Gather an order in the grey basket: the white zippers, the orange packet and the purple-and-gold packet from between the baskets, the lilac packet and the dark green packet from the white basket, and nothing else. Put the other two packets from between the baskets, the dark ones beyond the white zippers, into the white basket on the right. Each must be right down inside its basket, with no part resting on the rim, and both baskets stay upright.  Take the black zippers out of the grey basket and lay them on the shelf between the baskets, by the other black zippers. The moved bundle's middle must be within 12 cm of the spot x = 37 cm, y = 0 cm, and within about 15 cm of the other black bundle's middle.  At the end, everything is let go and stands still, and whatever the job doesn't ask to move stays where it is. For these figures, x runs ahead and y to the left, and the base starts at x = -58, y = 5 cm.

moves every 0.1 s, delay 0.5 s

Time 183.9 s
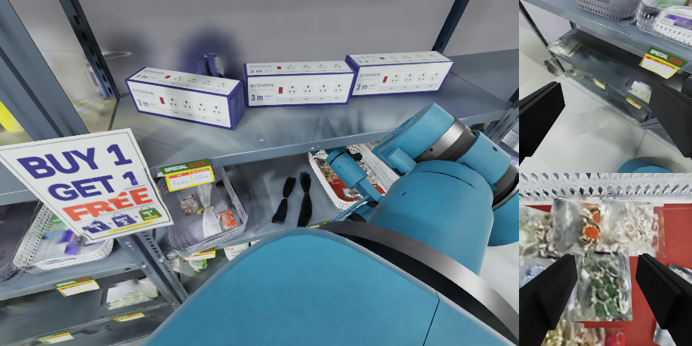C546 R597683427555582515525501403050e583643350 L357665261442562552567500575072e375636153 E451546

R499502499
R500502500
R500502500
R500502500
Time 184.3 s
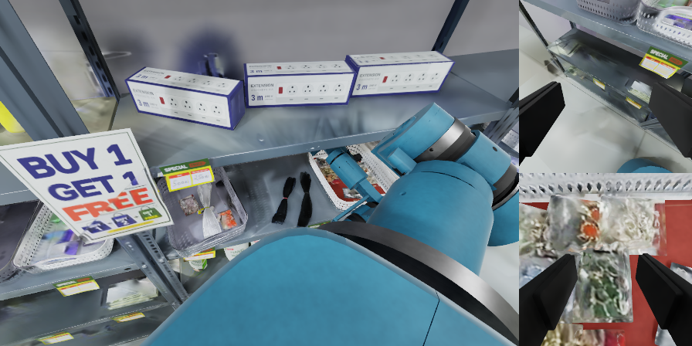C546 R597684427554583515525501403050e583644350 L357665261442562552567500575072e375636153 E451546

R500503500
R500502500
R500502500
R500502500
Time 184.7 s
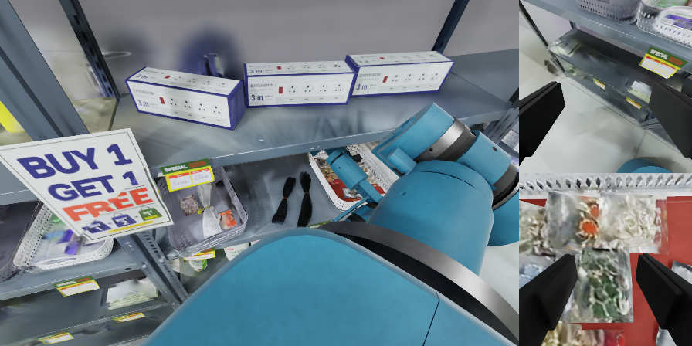C546 R597684427554583515525501403050e583644350 L357665261442562552567500575072e375636153 E451546

R500502499
R500502500
R500503500
R500503500
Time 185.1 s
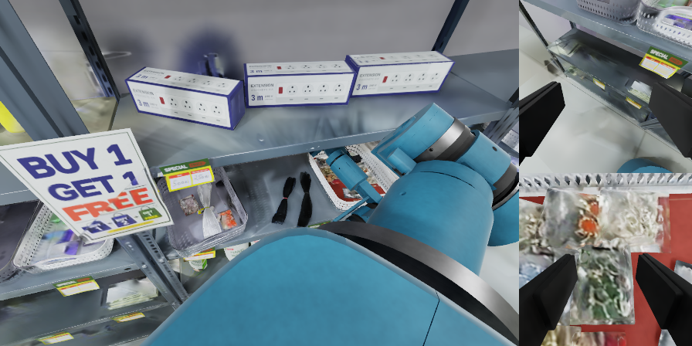C546 R597685427554583515525501403050e583644350 L357665261442562552567500575072e375636153 E451546

R500502500
R500502500
R500502500
R500502499
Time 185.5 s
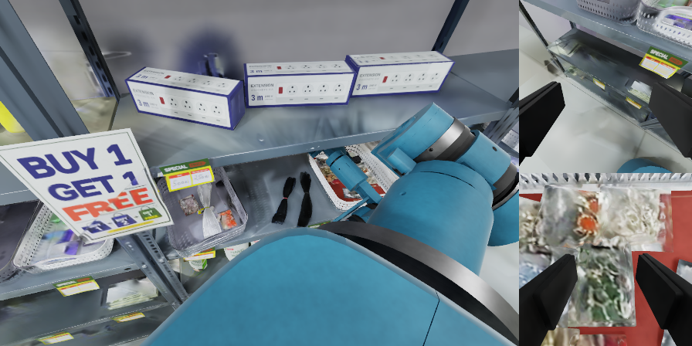C546 R597686427554583515525501403050e583644349 L357665261442562552567500575072e375636153 E451546

hold
R500502500
R501502500
hold
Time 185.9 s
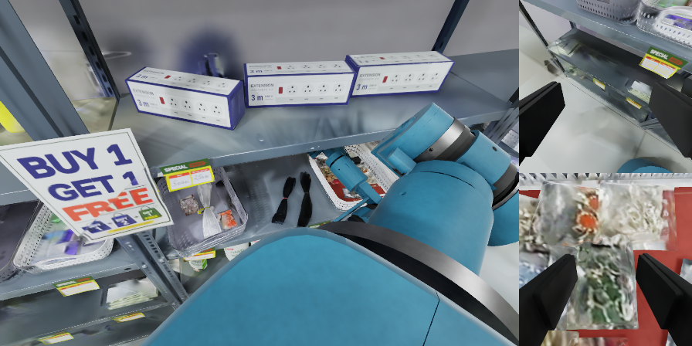C546 R597687427554583515525501403050e583644349 L357665261442562552567500575072e375636153 E451546

R500501500
R500502500
R500500500
R500500500
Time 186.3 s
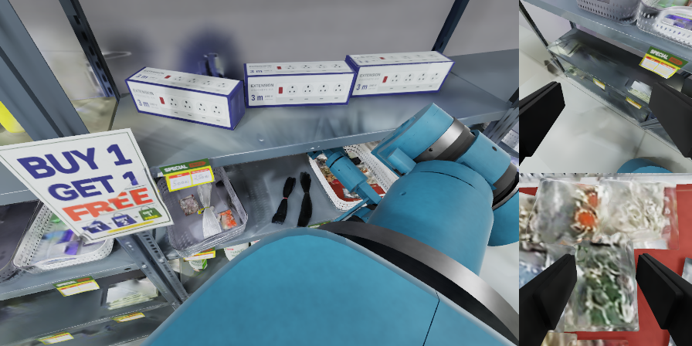C546 R597688427554583515525501403050e583644349 L357665261442562552567500575072e375636153 E451546

hold
hold
hold
R500499500
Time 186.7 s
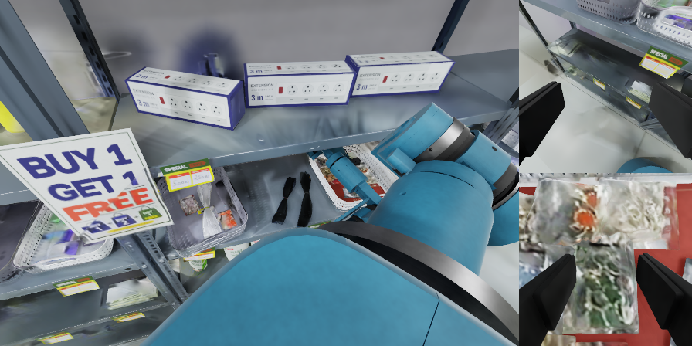C546 R597688427554583515525501403050e583644349 L357665261442562552567500575072e375636153 E451546

R500499500500500500464
R500500500500500500464
R500500500500500500476
R500500500500500500479
R500500500500500500479
R500500500500500500480
R496491500501498497490
R492482501502496493490
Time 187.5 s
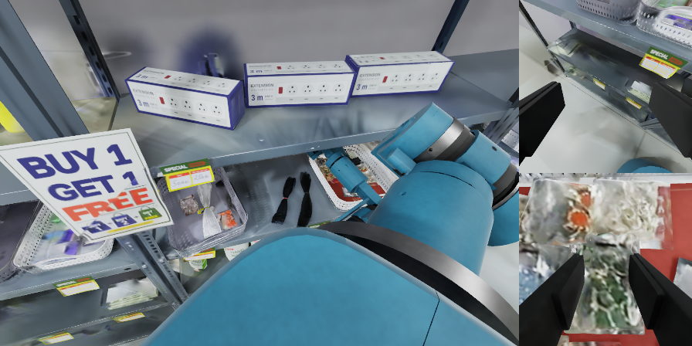C546 R597688427554583515525501403036e583644349 L357665261442562552567500575072e375636153 E451546

R482470501504493489490
R475461501505491487490
R469461500505489487490
R466464499506488487490
R464470498505488490490
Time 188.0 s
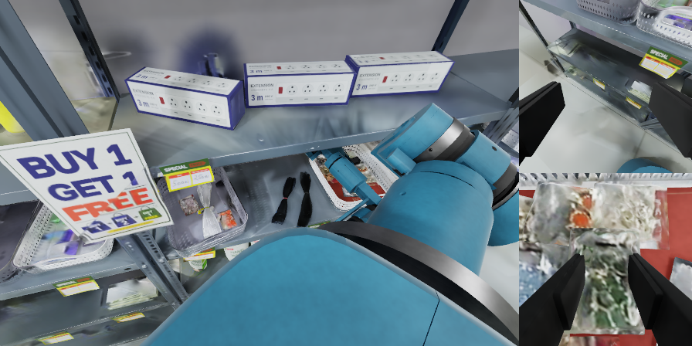C546 R596685427557580517527501404035e582644349 L357665261442562552567500575072e375636153 E451546

R464475498504489492490
R479487499503494495490
R494497499
hold
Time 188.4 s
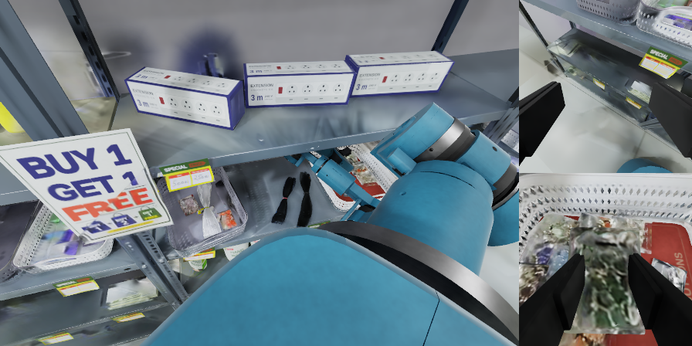C546 R584669427569565532541502409035e578645349 L357665261442562552567500575072e375636153 E451546

hold
hold
R495497500500498499490
R489494499501497499490
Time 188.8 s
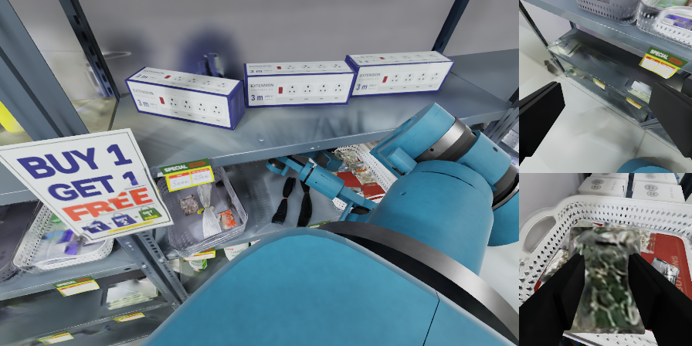C546 R574663426569559542550502414035e574645349 L357665261442562552567500575072e375636153 E451546

R487494499501497499490
R487494499501496498490
R487495498501496498490
R487495498501496498490
R487495499501496499490
R487496499501497499490
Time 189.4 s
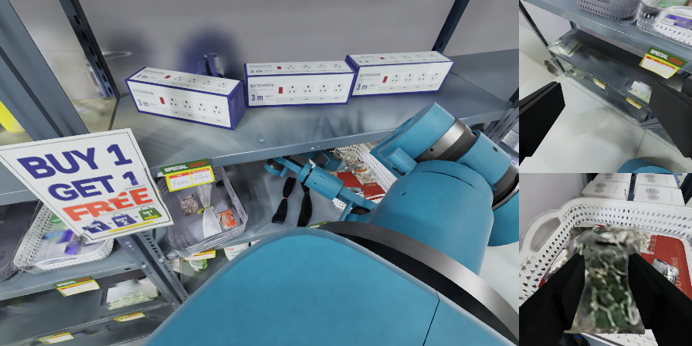C546 R572661426569557544552502415035e573645349 L357665261442562552567500575072e375636153 E451546

R486496498501497499490
R486496498500496499490
R486497498500496499490
R486497498501497499490
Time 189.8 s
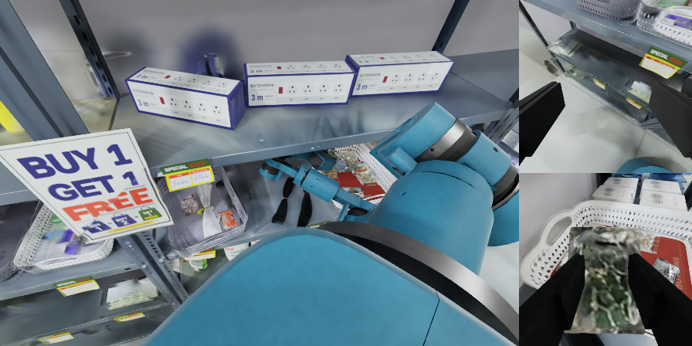C546 R567659425568555549557502418035e571645349 L357665261442562552567500575072e375636153 E451546

R486498498501497499490
R486498498500496499490
R486498498500496499490
R487498498500497500490
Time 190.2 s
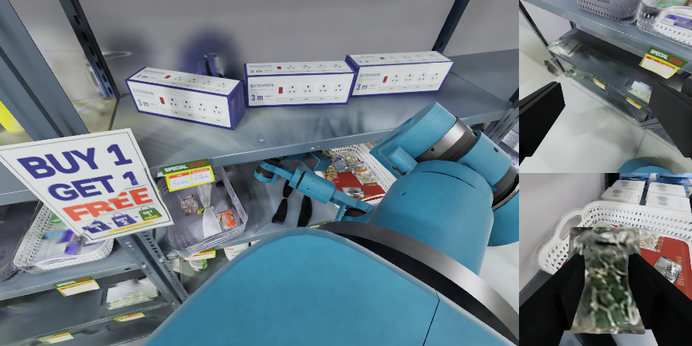C546 R560657425566553553562502421035e569645349 L357665261442562552567500575072e375636153 E451546

R486498498500497500490
R486499498500496500490
R486499497500496500490
R487499497501497499490
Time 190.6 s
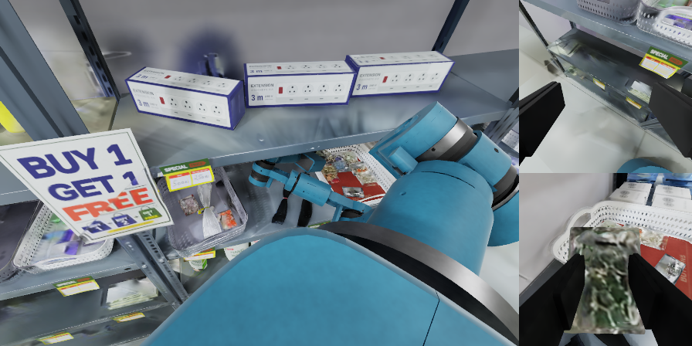C546 R555657424564552556565502424035e567645348 L357665261442562552567500575072e375636153 E451546

R486499498501497499490
R486499498500496500490
R486500498500496500490
R486500498500496500490
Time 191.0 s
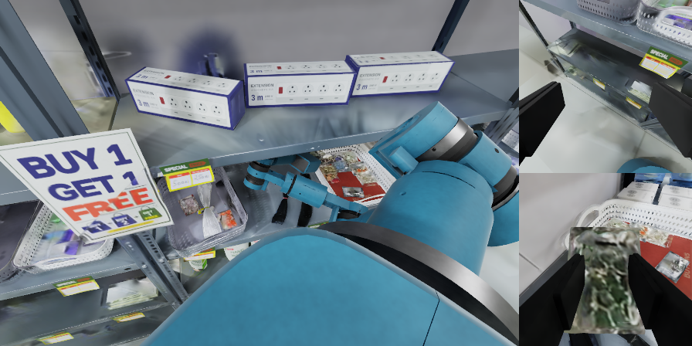C546 R549656423561552560569502428035e564646348 L357665261442562552567500575072e375636153 E451546

R486499497500496500490
R486499497500496499490
R485500498500496499490
R486500498500497500490
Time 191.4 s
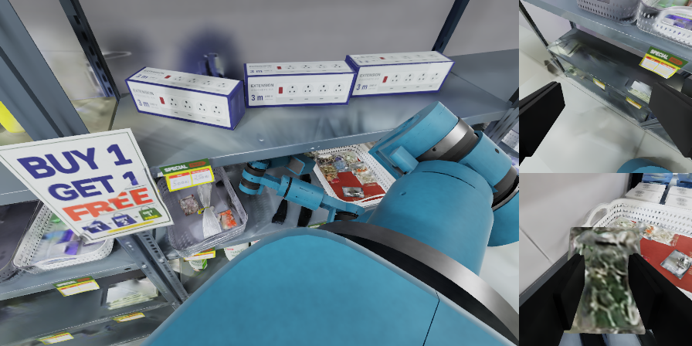C546 R544656422559551563572502431035e562646347 L357665261442562552567500575072e375636153 E451546

R486500497500497500490
R486500497501496500490
R486500498501496500490
R487500498500496500490
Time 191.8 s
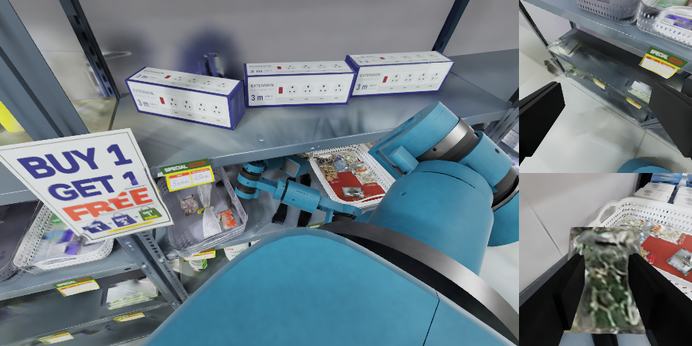C546 R538656421555550566576502435035e560646346 L357665261442562552567500575072e375636153 E451546

R486500497500496499490
R486500497500496499490
R486500497500496500490
R487500498500497500490
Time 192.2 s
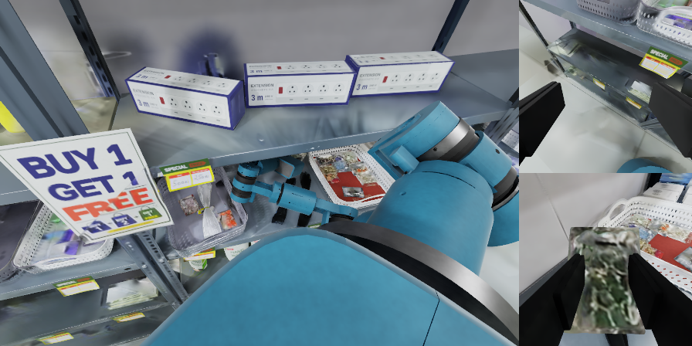C546 R532656420552550570579502439035e557646346 L357665261442562552567500575072e375636153 E451546

R487500498500497500490
R486499498501496500490
R486500497501496500490
R487500497500496500490e493501494
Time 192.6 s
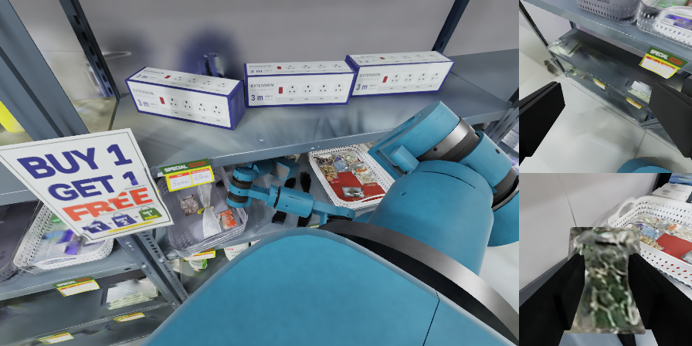C546 R525656419547549573583502445035e555646345 L357665261442562552567500575072e375636153 E451546

R486500497500496499490
R486501497500497499490
R486501497500497500490
R486500497500496500490
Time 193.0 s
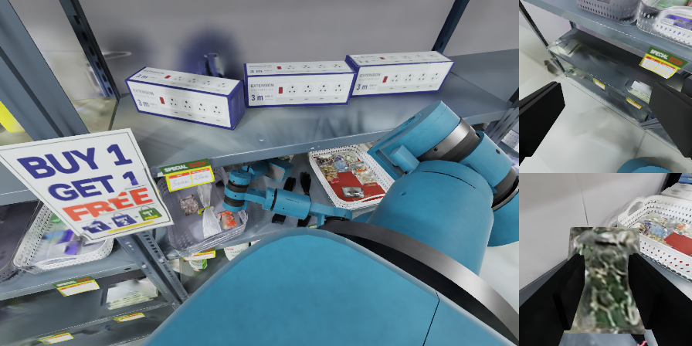C546 R519656418544549576586502449035e553646344 L357665261442562552567500575072e375636153 E451546

R486500497500496500490
R486501498500496500490
R486501497501496500490
R486500497501496500490
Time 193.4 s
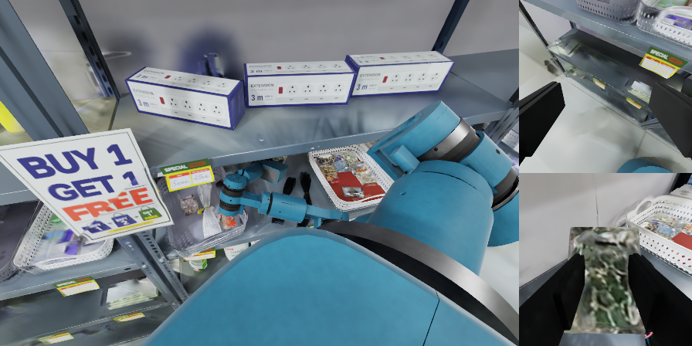C546 R514656417540548578588502453035e551647342 L357665261442562552567500575072e375636153 E451546

R486500497500496500490
R486501497500496500490
R486501497500496500490
R487501497500497500490
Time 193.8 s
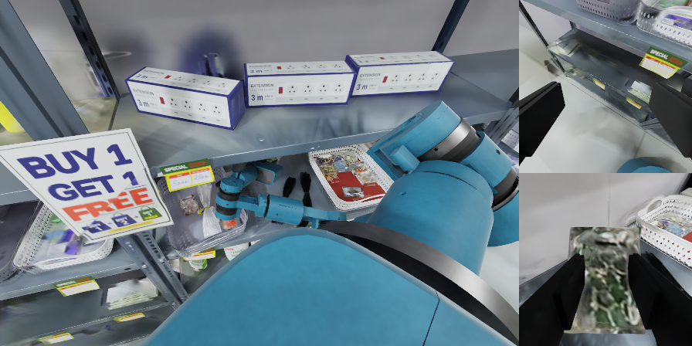C546 R508656416535548580591502459035e549647341 L357665261442562552567500575072e375636153 E451546

R487500498500497499490
R486500498500496499490
R486501497501496500490
R487501497501496500490
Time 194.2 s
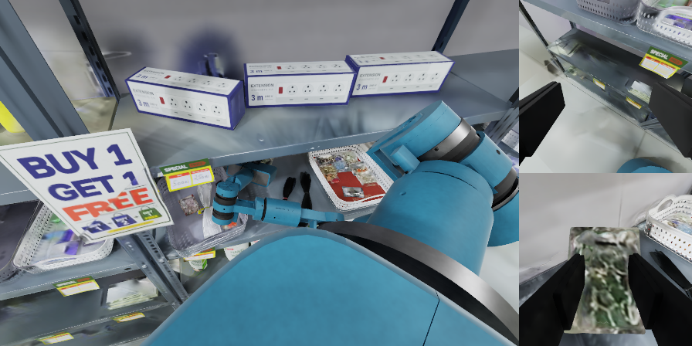C546 R502657415531548582593503464035e548647341 L357665261442562552567500575072e375636153 E451546

R487501497500496500490
R487501497500496500490
R486501497500496500490
R486501497500496500490
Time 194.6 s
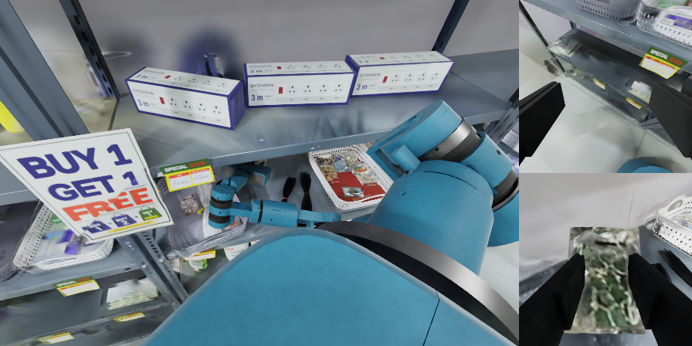C546 R497657414527547584595502469035e546646340 L357665261442562552567500575072e375636153 E451546

R486501497500496500490
R486501497500496500490
R486501497500496500490
R487501497500496500490
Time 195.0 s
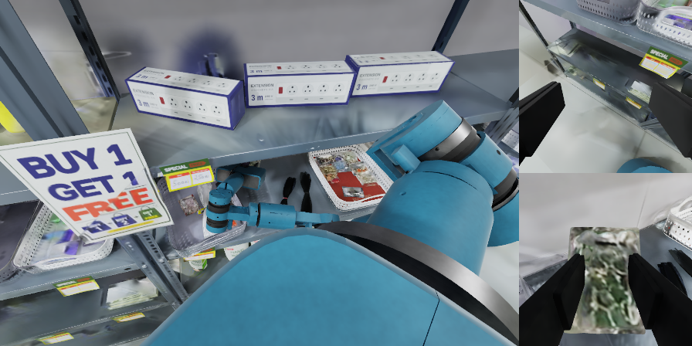C546 R491657413522547586597502474035e544646340 L357665261442562552567500575072e375636153 E451546

R487501497501496500490
R486501497501496500490
R486501496500496499490
R487501497500497500490
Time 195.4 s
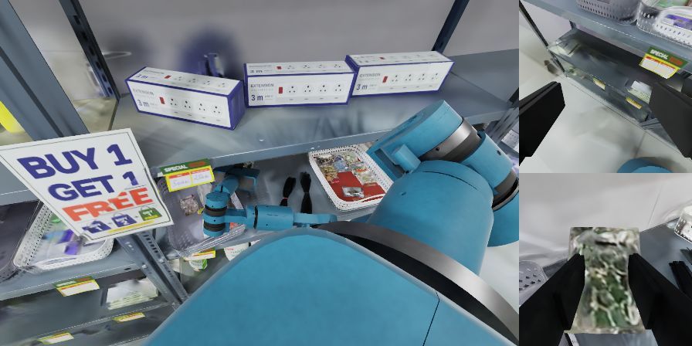C546 R484658412516547587598503481035e543646339 L357665261442562552567500575072e375636153 E451546

R487502497500496500490
R487502497500496500490
R486502497500496500490
R486501497500496500490
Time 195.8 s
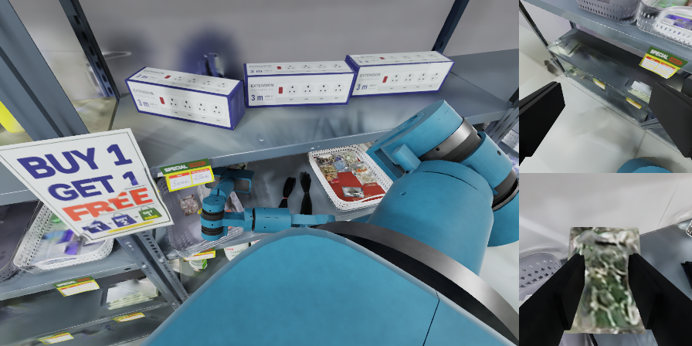C546 R479659411511546588599502486035e542646339 L357665261442562552567500575072e375636153 E451546

R487502497499496500490
R487503497499496500490
R487502497500496500490
R487502497500496500490
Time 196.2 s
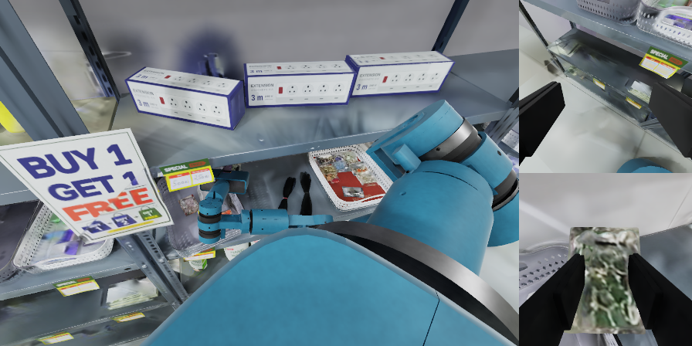C546 R473660410506546589600503492035e540646338 L357665261442562552567500575072e375636153 E451546

R486503497499495500490
R486503497499495500490
R487503498499496500490
R487503498499496499490
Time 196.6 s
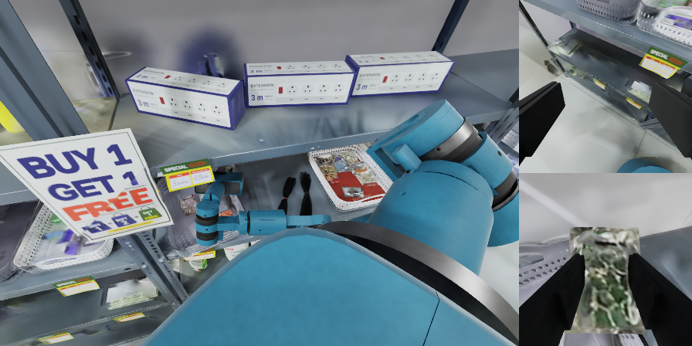C546 R468661408501547588600503497035e539645338 L357665261442562552567500575072e375636153 E451546

R487503497498495499490
R487504497498495500490e498500496
R487504498498496500490e497500496
R487505497498496500490
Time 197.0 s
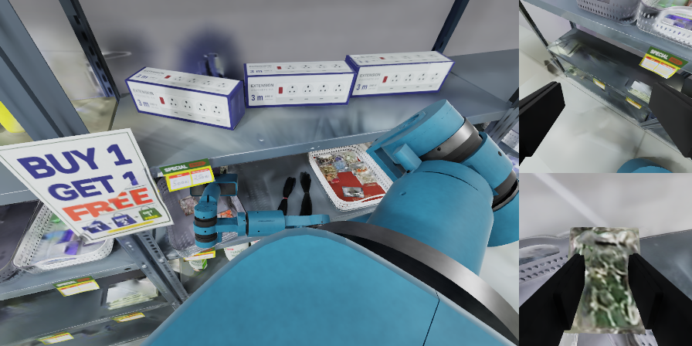C546 R461662407494548588600503505035e538645338 L357665261442562552567500575072e375636153 E451546

R487505497498495500490
R488505497498495499490
R488505498498495499490
R487505498498495500490
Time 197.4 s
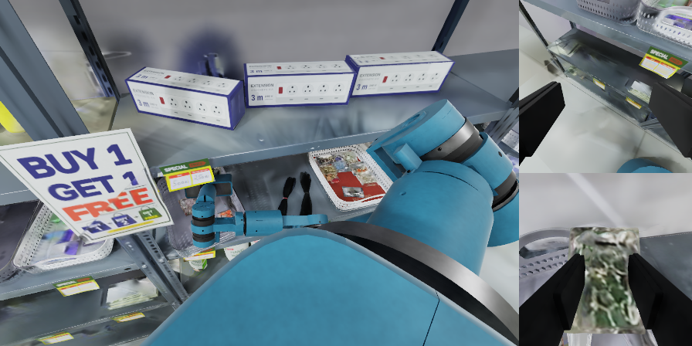C546 R455664406489550586599503512035e537645338 L357665261442562552567500575072e375636153 E451546

R488506498497495500490
R488506498497495499490
R488506498497495499490
R488506498497495499490
